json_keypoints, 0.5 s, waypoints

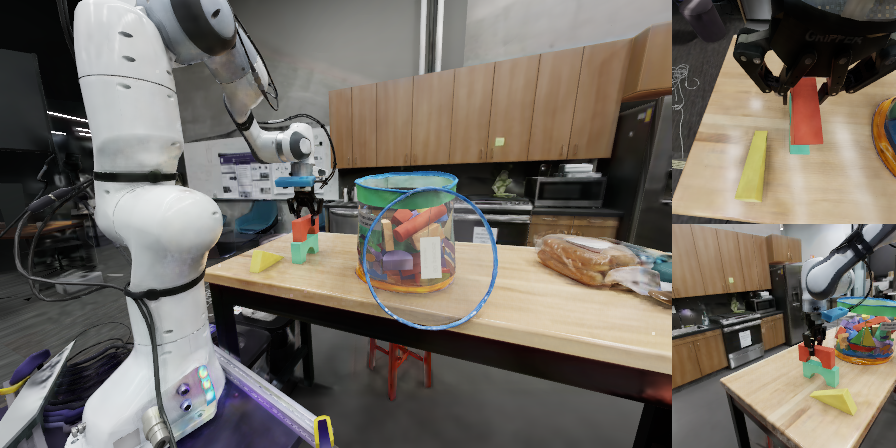R 512 123 127, -1 1 -100, 25 -97 -1, 54. Camera -163 -468 308, 81 55 -21, 55 -83 -4
{"arm": {"points": [513.7, 122.6, 247.2, 503.2, 159.0, 127.5, 521.4, 87.5, 126.9]}}

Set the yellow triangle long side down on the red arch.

{"arm": {"points": [505.7, 125.4, 303.0, 493.4, 169.1, 183.3, 515.4, 82.6, 182.8]}}
